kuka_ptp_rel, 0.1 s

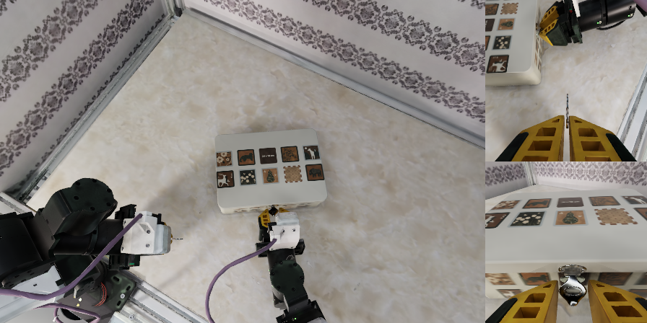R joints 51 110 31 61 16 7, 310 9 61, 79 54 -30, 56 -83 -1, 23. L joints -25 36 39 -53 24 26, 149 161 169, 37 -61 -70, -86 -51 -1, 1. Camera 164 12 752, 30 16 -94, 49 -87 1

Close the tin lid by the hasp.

R: PTP_REL {A1 -0.03, A2 2.72, A3 -0.13, A4 4.70, A5 0.07, A6 -0.55}
R: GRIP(20.1)
L: GRIP(0.0)
